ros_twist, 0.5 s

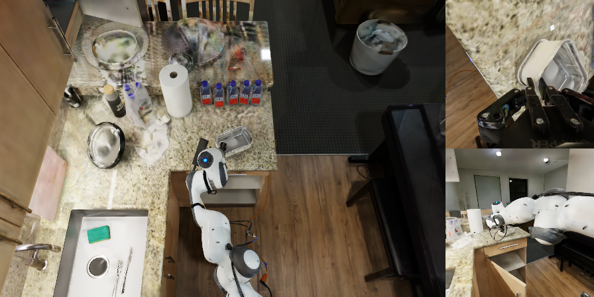R 851 218 70, 49 -23 -84, 76 -36 54, 11. Camera 105 257 1585, 46 -2 -89, -4 -100 1

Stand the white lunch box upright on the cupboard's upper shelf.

twist: {linear: {x: -0.010, y: 0.001, z: 0.076}, angular: {x: 0.00, y: 0.00, z: 0.00}}
gripper: {position: 0.000}
